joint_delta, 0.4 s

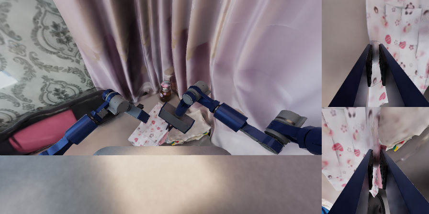R joints -57 93 39 -63 31 78 77, 433 -38 140, 3 20 -98, -54 -82 -18, 9. L joints -101 -98 132 -82 -11 76 -10, 488 99 139, 14 -32 -94, -54 -82 20, 9. Torso joints 13. Base. Camera 118 0 901, 50 1 -86, 0 -100 -1

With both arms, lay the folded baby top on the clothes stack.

R500500500500500500500491 L500500500500500500500491 B503502477
